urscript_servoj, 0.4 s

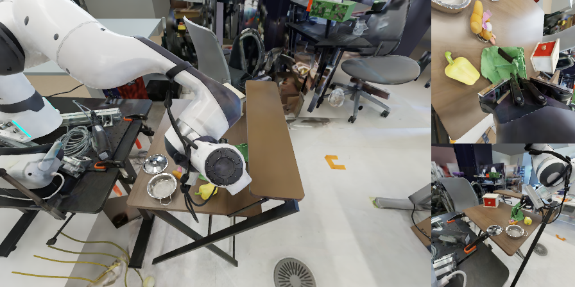R joints -19 68 1 -57 37 103 -33, 704 -66 82, -7 67 -74, 5 75 66, 8. Camera 734 -503 613, -7 69 -72, 99 11 0
servoj([-0.3285, 1.1913, 0.0255, -0.9994, 0.6489, 1.8006, -0.5697])
rq_move(231)

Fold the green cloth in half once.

servoj([-0.3262, 1.2044, 0.0303, -0.9741, 0.6509, 1.8036, -0.6073])
rq_move(254)
